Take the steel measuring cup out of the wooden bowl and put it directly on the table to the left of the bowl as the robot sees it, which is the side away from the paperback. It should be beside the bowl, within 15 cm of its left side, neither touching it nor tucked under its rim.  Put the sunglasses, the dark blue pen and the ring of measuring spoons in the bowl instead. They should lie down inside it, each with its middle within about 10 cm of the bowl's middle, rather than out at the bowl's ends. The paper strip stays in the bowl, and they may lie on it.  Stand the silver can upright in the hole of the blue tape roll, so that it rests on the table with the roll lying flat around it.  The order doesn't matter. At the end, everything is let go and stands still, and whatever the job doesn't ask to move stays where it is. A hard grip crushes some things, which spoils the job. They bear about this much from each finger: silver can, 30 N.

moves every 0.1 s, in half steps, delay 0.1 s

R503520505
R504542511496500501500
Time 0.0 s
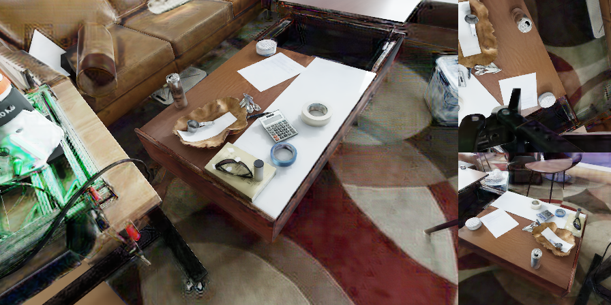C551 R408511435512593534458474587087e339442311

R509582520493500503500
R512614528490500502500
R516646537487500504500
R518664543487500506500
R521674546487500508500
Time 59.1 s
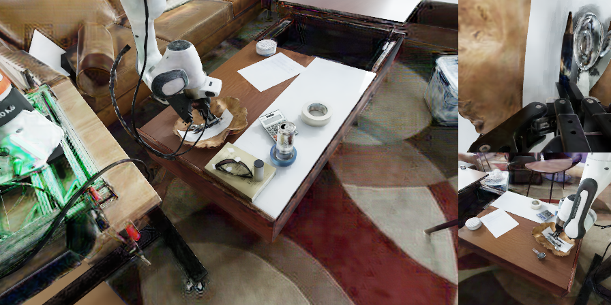C551 R461668422507600505445500584007e433502398

R496496499
R496496497
R498496498
R498496498
R498496498
R498496498
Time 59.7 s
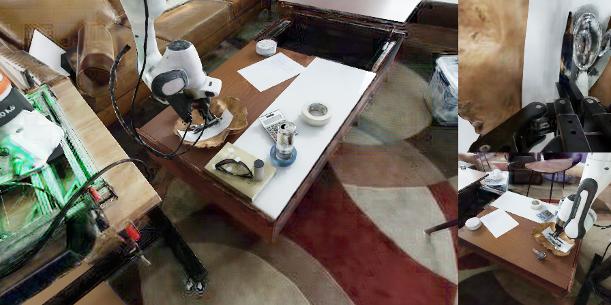C551 R461668422507600505446500584007e433502398

R498496498500498500516
R498496498500498500516
R498496498500500500515
R498496498500500500506
R498496498
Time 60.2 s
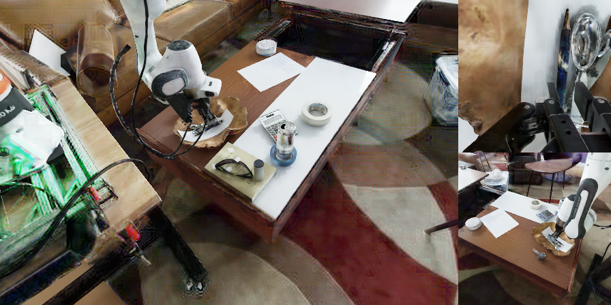C551 R461668422507600505446500584023e433502398

R498496498
R500496498
hold
hold
hold
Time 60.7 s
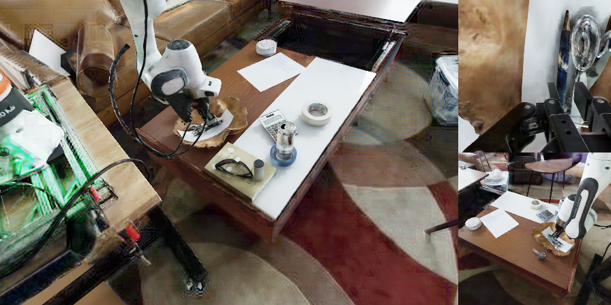C551 R461667422507600505446500584023e432501398

hold
R500482498
R498464498
R497440495
R497424495
R505410470500512502540
R515404446499522504540
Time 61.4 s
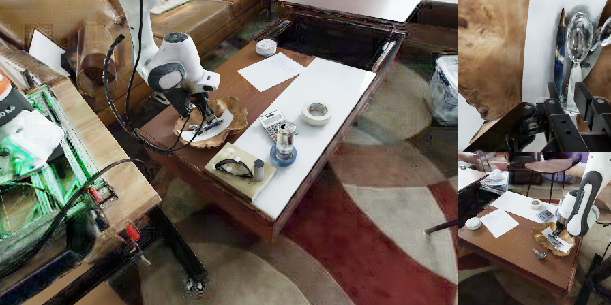C551 R461659422508600505446500584026e433494395

R535424402499544506540
R551448370499562508534
R562470352498572510524
R564484350500576510515
R565488356502578510505
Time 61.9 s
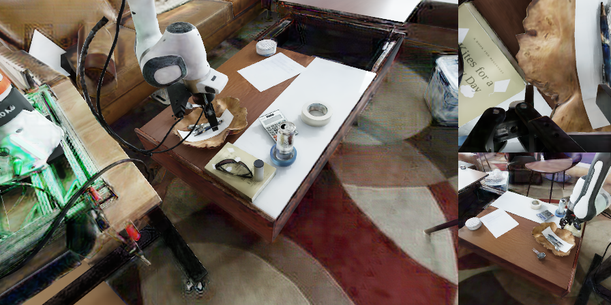C551 R471649397506600501479501598069e439483383

R566490365503578509500
R561490380503572509500
R559492394503568509500
R551494423503554507500
R547496443503544505500
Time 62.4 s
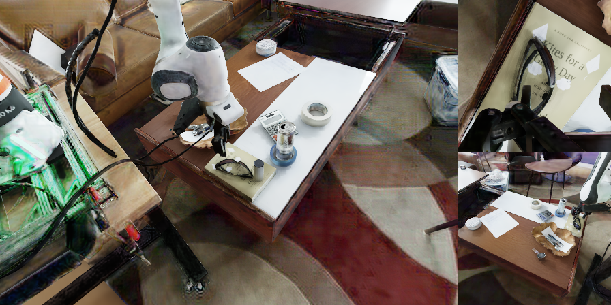C551 R482647371501600499523501597070e446480367

R533500473502528502500
R521504493502516500500
R513506506502508500500
R510506512
R510506512
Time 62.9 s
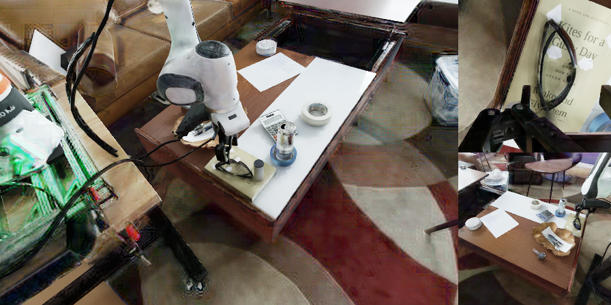C551 R485646366500600500533500594070e447480362

R510506512
R510506512
R507506507
R503506505
R500508500
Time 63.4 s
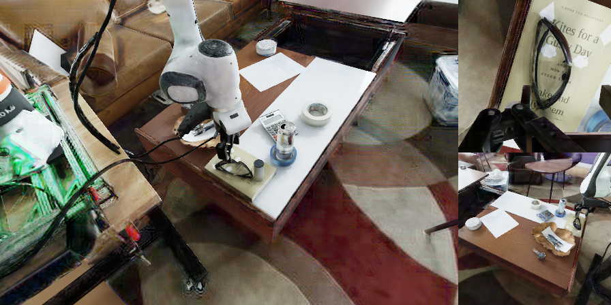C551 R486646367500600501536499593070e447480363

R500508498
R500506498
R500504498
hold
hold
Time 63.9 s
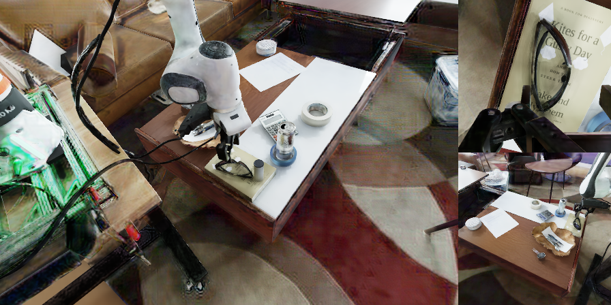C551 R486647368499600501535500594070e448481363

R503498496
hold
hold
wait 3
R501518496498502500500
R499538496498504500500
